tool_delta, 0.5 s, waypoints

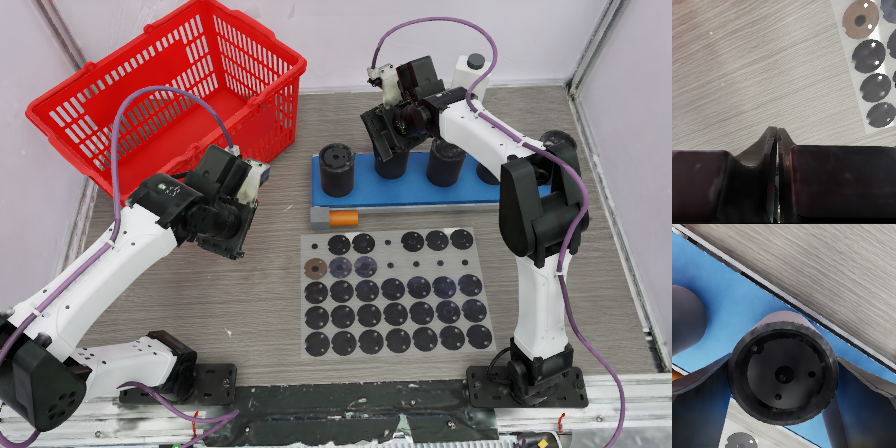R 101 835 667, -34 79 51, 83 0 56, 77. L -187 778 400, 14 91 38, 93 1 -36, 0. Camera 945, -2 87 50, 100 2 0

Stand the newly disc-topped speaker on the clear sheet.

R495500503500500500485 L500500500500500500500
